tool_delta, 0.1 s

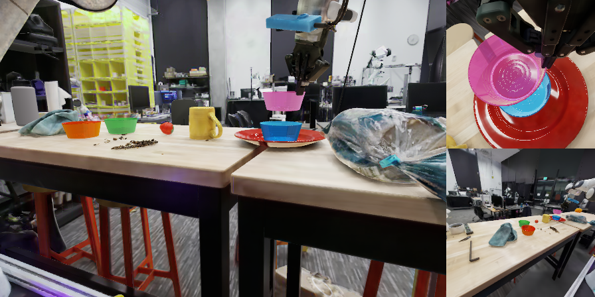R 201 -3 710, -10 97 24, 52 25 -82, 2. Camera 144, 0 21 98, 100 1 0

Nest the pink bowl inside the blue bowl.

R497500502500500500498
